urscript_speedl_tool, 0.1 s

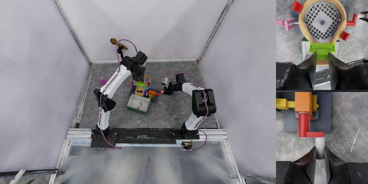R 182 908 514, -72 64 26, 32 -2 95, 17. L -18 714 508, 20 91 38, 96 -9 -28, 22. Camera 971, -4 87 50, 100 5 0

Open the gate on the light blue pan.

speedl(in_tool([0.000, 0.000, 0.000, 0.00, 0.00, 0.00]), a=5) # right
rq_move(255) # right
speedl(in_tool([0.000, -0.001, 0.004, 0.00, 0.00, 0.00]), a=5) # left
rq_move(219) # left
